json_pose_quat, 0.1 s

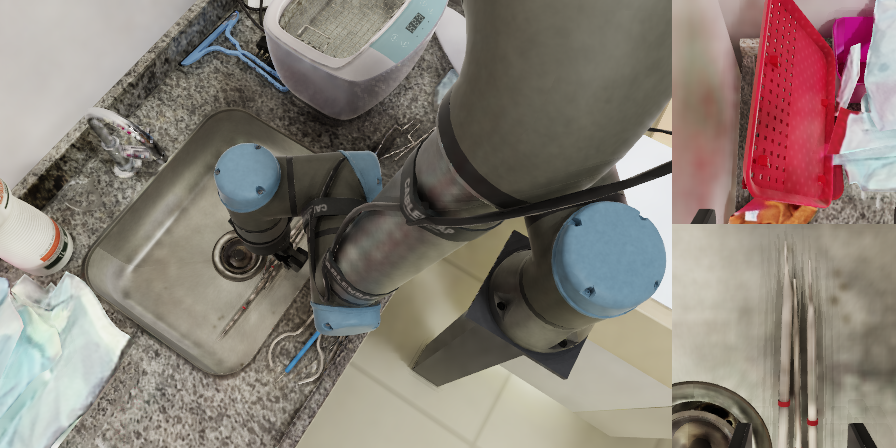R 389 -169 33, -1 -3 -100, -100 0 1, 52. L 372 364 538, 50 0 -87, 0 -100 0, 88. Camera 157 4 874, 20 -30 -93, -83 -55 0
{"right": {"position": [0.389, -0.169, 0.033], "rotation": [0.015, 0.708, -0.706, 0.008], "gripper": 0.052}, "left": {"position": [0.372, 0.364, 0.538], "rotation": [0.000, 0.966, 0.003, 0.259], "gripper": 0.088}}

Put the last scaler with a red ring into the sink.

{"right": {"position": [0.386, -0.149, 0.065], "rotation": [0.047, 0.704, -0.708, 0.031]}}
